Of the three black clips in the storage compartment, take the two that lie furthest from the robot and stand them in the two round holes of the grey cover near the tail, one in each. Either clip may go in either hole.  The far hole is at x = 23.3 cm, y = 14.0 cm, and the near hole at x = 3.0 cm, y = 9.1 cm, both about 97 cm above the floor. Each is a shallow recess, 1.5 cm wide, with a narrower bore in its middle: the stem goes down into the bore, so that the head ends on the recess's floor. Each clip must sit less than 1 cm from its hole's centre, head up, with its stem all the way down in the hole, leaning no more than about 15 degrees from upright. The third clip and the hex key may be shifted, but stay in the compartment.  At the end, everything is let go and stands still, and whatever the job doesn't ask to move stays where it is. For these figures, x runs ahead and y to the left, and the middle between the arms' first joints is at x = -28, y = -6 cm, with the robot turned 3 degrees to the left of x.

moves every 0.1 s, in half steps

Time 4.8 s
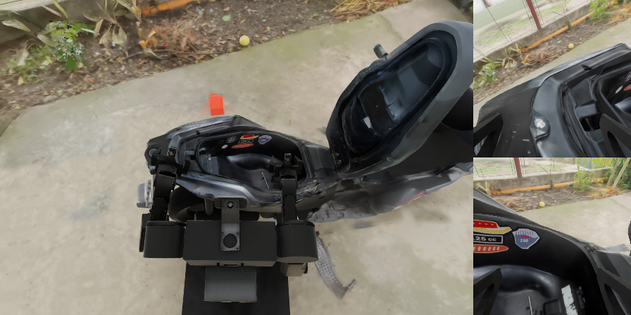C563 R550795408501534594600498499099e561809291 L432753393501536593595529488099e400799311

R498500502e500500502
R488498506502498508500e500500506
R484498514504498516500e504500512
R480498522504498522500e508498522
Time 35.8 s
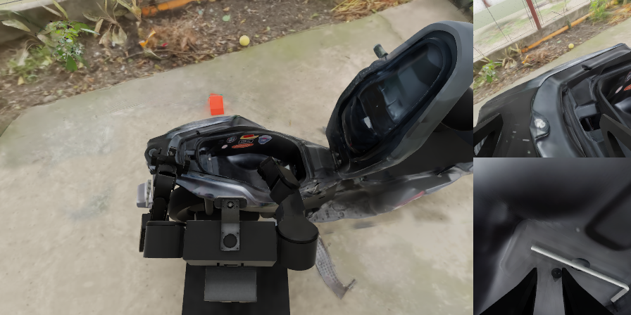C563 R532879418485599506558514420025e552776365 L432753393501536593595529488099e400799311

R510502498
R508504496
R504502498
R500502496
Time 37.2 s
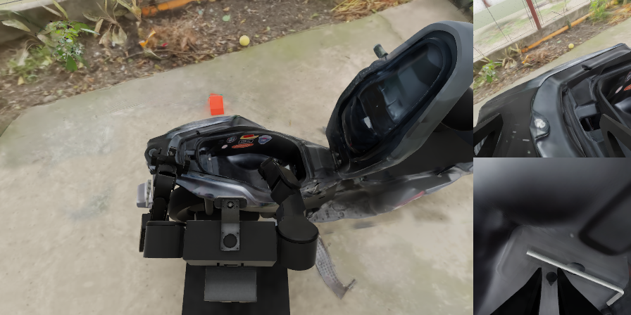C563 R533879417486599507558513419016e553776364 L432753393501536593595529488099e400799311

hold
hold
R502502498
hold
R502502498500500500492
R502500500500500500492
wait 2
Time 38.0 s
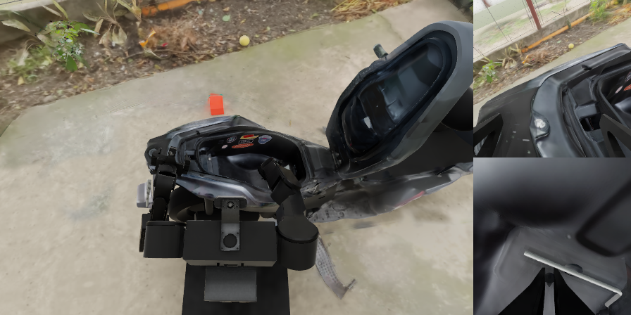C563 R533879417486599507558513419008e553777364 L432753393501536593595529488099e400799311

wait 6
R500494508
R500490514
R500484518
R504476524
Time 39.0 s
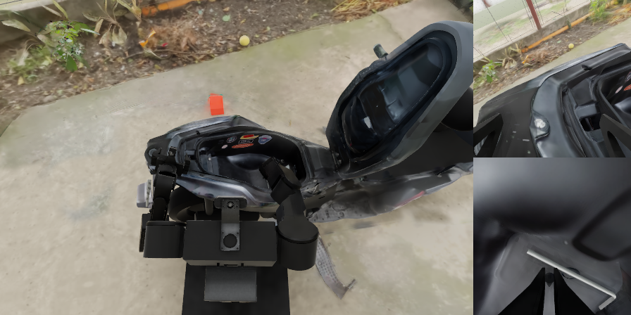C563 R535879418486599506557513419008e553776365 L432753393501536593595529488099e400799311

R494464526
R492458522
R486422530508492502500
R492392534510490502500
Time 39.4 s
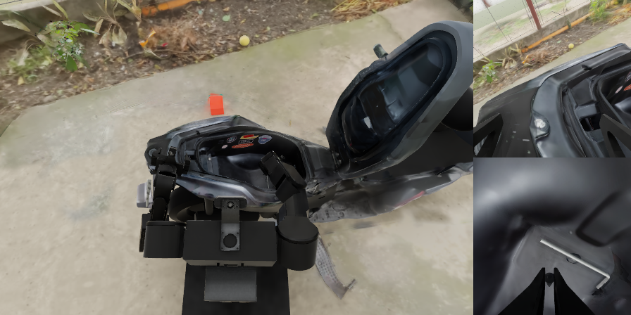C563 R536869421489599505558511419008e560774364 L432753393501536593595529488099e400799311

R472382536522478506500
R448392528530468508500
R430400517532464510500
R438412504530464506500
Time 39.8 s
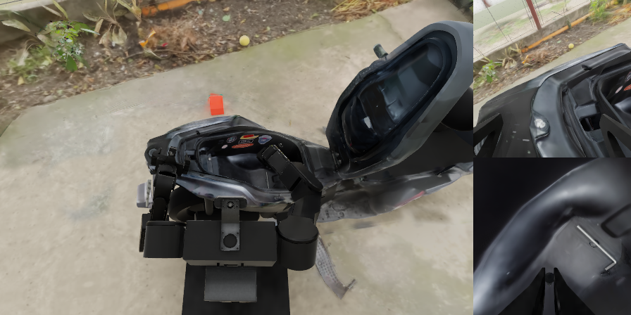C563 R529848427482596521570528434008e574772361 L432753393501536593595529488099e400799311

R448424496528466502500
R454428492528468500500
R448428490526468502500
R446428490526466504500
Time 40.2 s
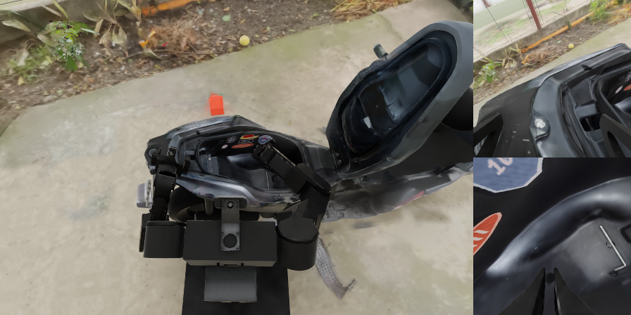C563 R522834427476590535581539456008e581769359 L432753393501536593595529488099e400799311

R448428492528468502500
R452424494530468500500
R448420496530468502500
R448420494530468502500
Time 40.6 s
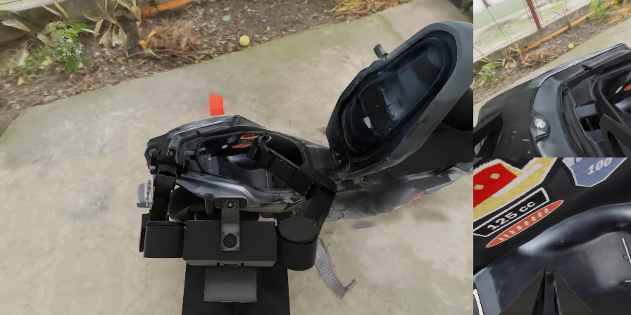C563 R513820426466582547587546482008e586766359 L432753393501536593595529488099e400799311

R450424492528470500500
R450426490528470500500
R448424490530470500500
R450428488528470500500
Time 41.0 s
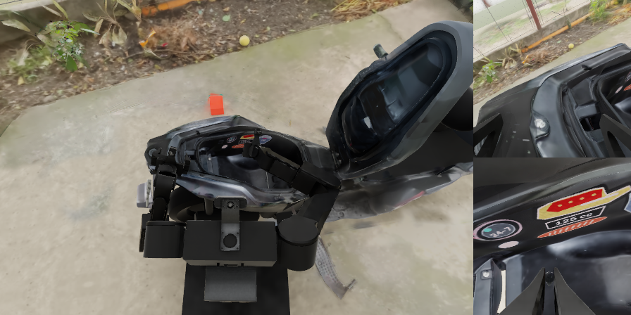C563 R504805425456571555587548509008e588761360 L432753393501536593595529488099e400799311

R448428488528470500500
R450430490530472500500
R448430488530472500500
R450434488528472500500
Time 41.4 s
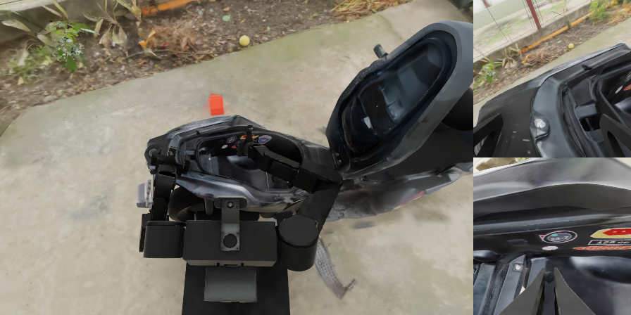C563 R494791423444558559583544535009e588756363 L432753393501536593595529488099e400799311

R448432490528472500500
R448434494528474498500
R442434494530472498500
R436434496530472500500
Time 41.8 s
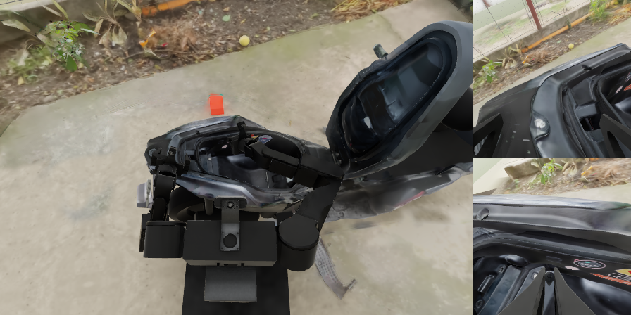C563 R485777423433546559574534558009e587750367 L432753393501536593595529488099e400799311

R428438495528472500500
R426442499528474500500
R430448507530476498500
R432454511530476496500
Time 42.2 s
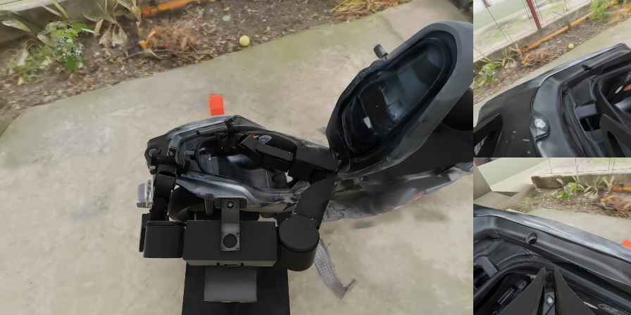C563 R472764422422533553561519577009e582745372 L432753393501536593595529488099e400799311

R430456511528476496500
R428454513528478498500
R440484518522484498500
R454514518512490496500
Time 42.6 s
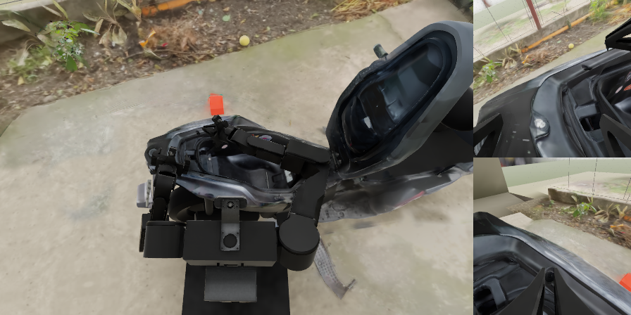C563 R459757423415524546549505587009e574740377 L432753393501536593595529488099e400799311

R468532516506496496500
R472526514506498496500
R472520506504496498500
R478516502
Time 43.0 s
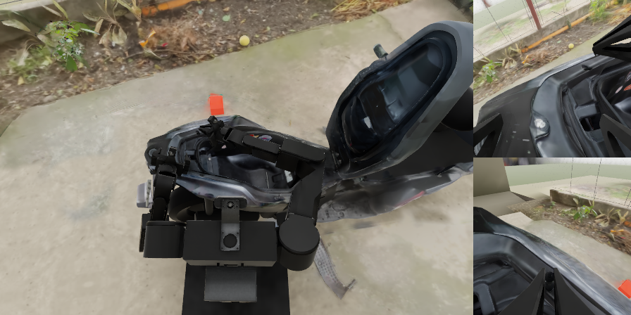C563 R455759425414522546547500588009e570741378 L432753393501536593595529488099e400799311

R486518504
R488524502
R486528500
R484526498
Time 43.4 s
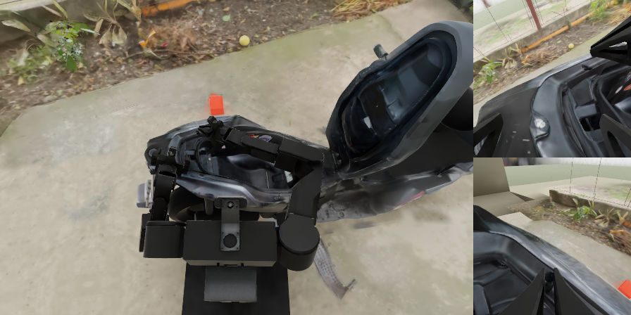C563 R455761426414522546547500588009e568741378 L432753393501536593595529488099e400799311

R486522498
R486520500
R488520498
R490518496
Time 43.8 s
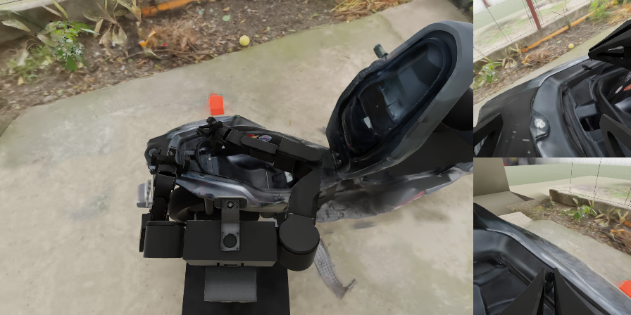C563 R454763427414522546547500588009e567742378 L432753393501536593595529488099e400799311

R490512496
R490512496
R490512496
R490512496
R492508496
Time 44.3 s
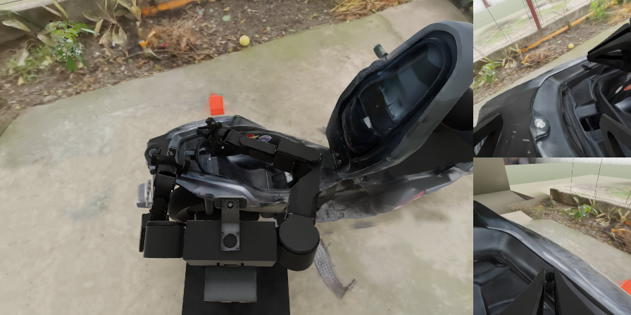C563 R453764426414523545547500589009e567742379 L432753393501536593595529488099e400799311

R498504500
hold
hold
hold
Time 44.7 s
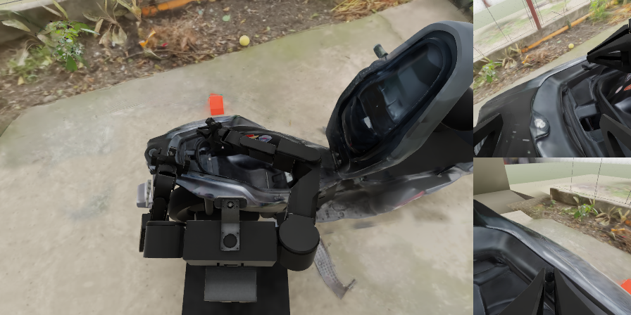C563 R453764426414523545547500588009e566742379 L432753393501536593595529488099e400799311

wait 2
R498506500
R496512500
R496516502
R494514502
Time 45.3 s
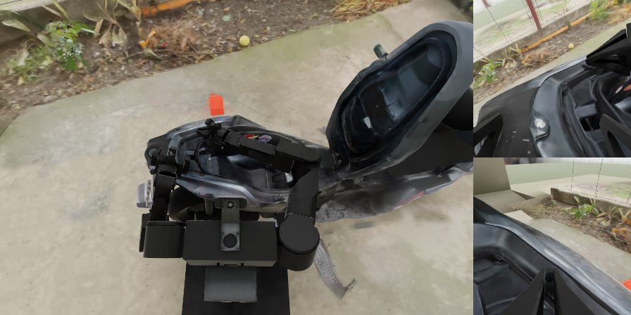C563 R452766426414523545546500589009e566743379 L432753393501536593595529488099e400799311

R496512504
R498506502
R500504500
hold
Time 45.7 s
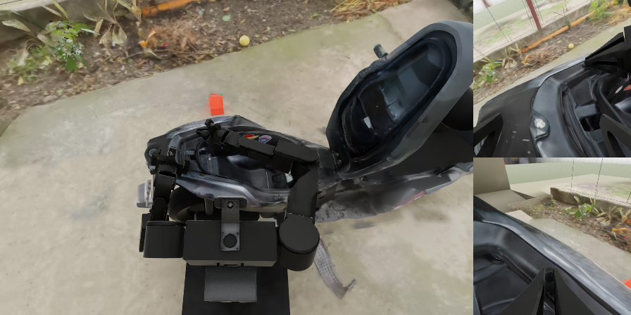C563 R452767427414523545546500589009e565744379 L432753393501536593595529488099e400799311

hold
R500502502
R498504502
R498506502
R496506500
R496508500
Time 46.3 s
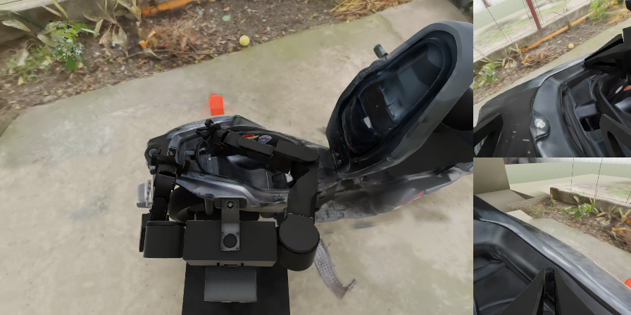C563 R451768427414523545547500588009e565744379 L432753393501536593595529488099e400799311

R498508500
R498506500
hold
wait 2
R500500500500500500510
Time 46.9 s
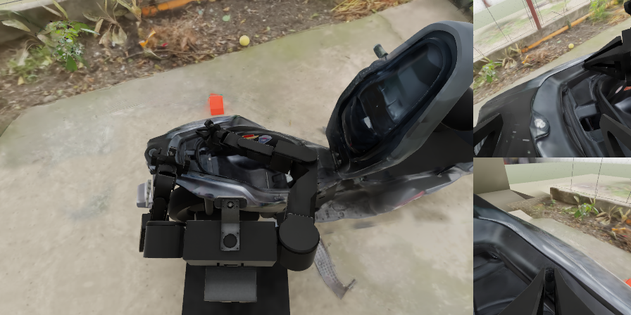C563 R451769427414523545547500588009e564744379 L432753393501536593595529488099e400799311

R500502500500500500510
R498500498500498500508
R496500496
R496500496
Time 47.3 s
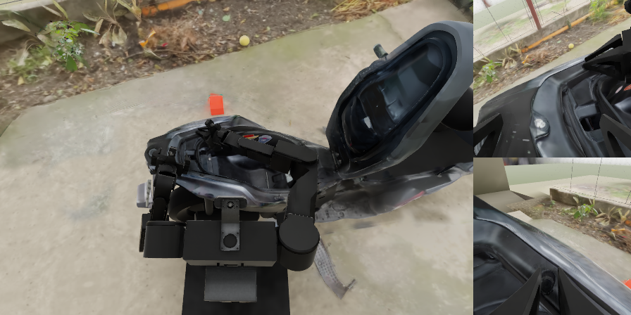C563 R452769428414522546547500588017e564744379 L432753393501536593595529488099e400799311

R496500496
R500484494500500498509
R502468492500500498509
R512458478498486496508
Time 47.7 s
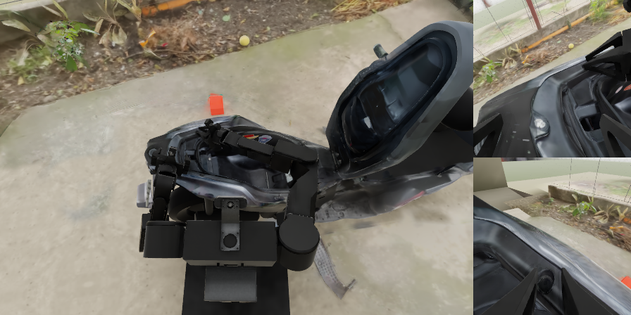C563 R451768426414525544545500589025e565743379 L432753393501536593595529488099e400799311

R524452466498474492500
R542446478500474488505
R550450488500478488500
R544454484500478488505
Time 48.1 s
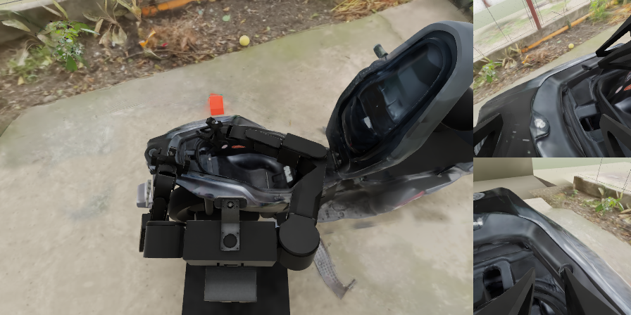C563 R456761419409534524525500597030e571734379 L432753393501536593595529488099e400799311

R540458478498476488500
R540456482500476488505
R542458484500476488500
R532472502500490492500
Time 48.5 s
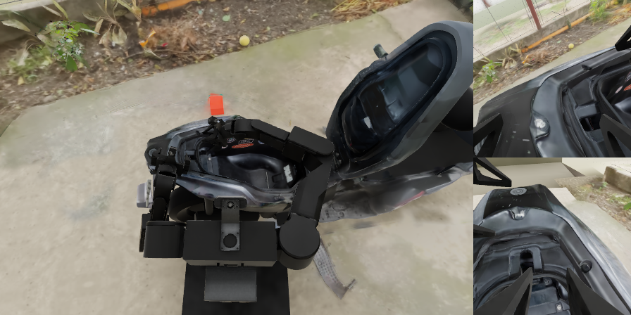C563 R461755411409541504505500600034e574726379 L432753393501536593595529488099e400799311

R522484518
R512496512
R512494510
R512494510
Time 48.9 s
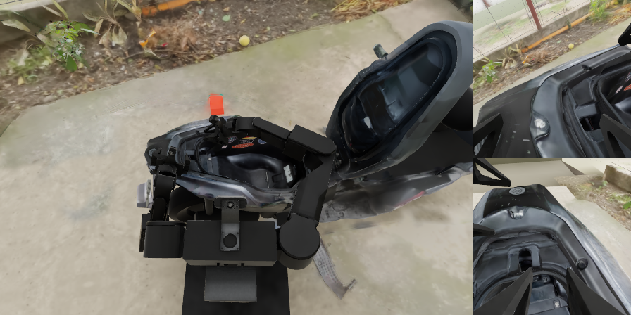C563 R462754412409542505505500600035e575724379 L432753393501536593595529488099e400799311

R510494508
R504494506
R500496502
hold
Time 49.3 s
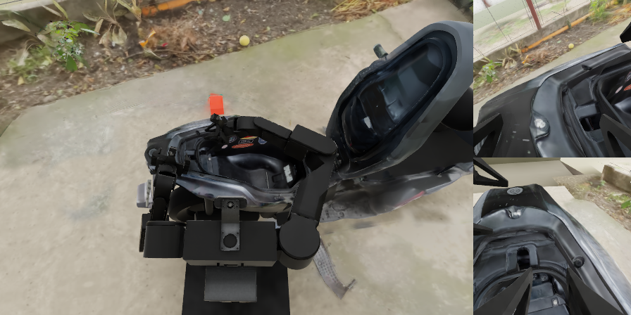C563 R463754413409542506506500600035e576724378 L432753393501536593595529488099e400799311

hold
hold
hold
hold
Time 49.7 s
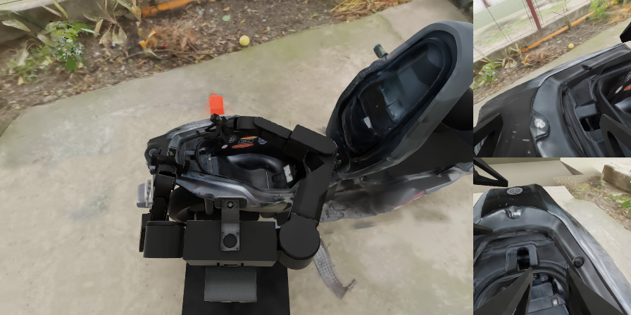C563 R463754413409542506506500600035e576724378 L432753393501536593595529488099e400799311

hold
hold
hold
hold
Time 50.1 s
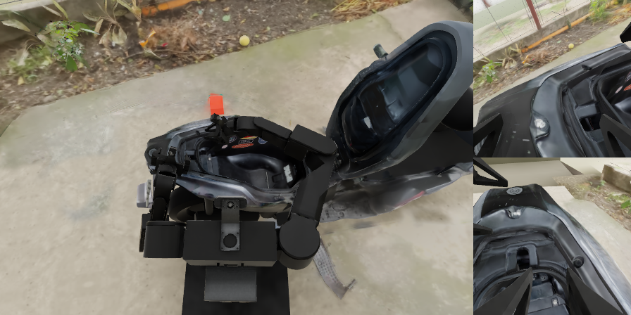C563 R463754413409542506506500600035e576724378 L432753393501536593595529488099e400799311

hold
hold
hold
hold
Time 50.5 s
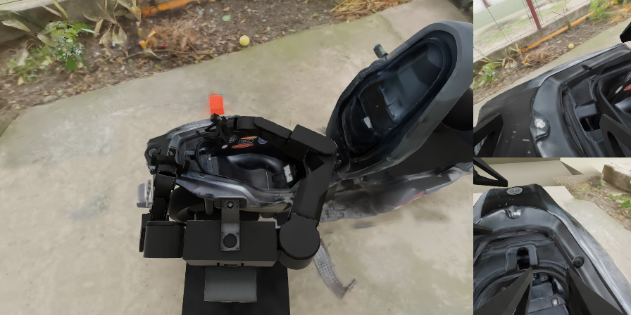C563 R463754413409542506506500600035e576724378 L432753393501536593595529488099e400799311

done
